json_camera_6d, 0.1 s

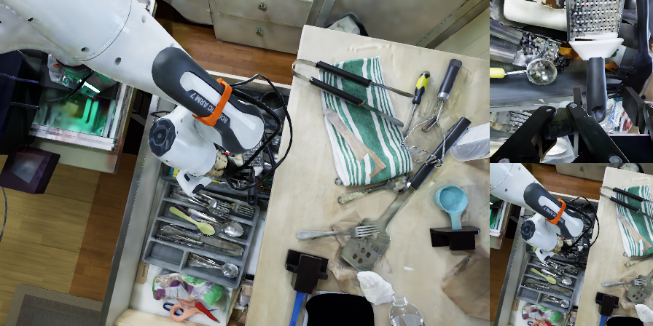R -5 48 816, 43 28 86, 90 -5 -43, 46. Camera 750, 0 -11 -99
{"arm": {"position": [-0.005, 0.048, 0.816], "rotation": [0.080, -0.958, 0.276, 0.901, -0.049, -0.431], "gripper": 0.046}}

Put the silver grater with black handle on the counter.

{"arm": {"position": [0.004, 0.052, 0.832], "rotation": [0.078, -0.958, 0.276, 0.902, -0.050, -0.430], "gripper": 0.047}}
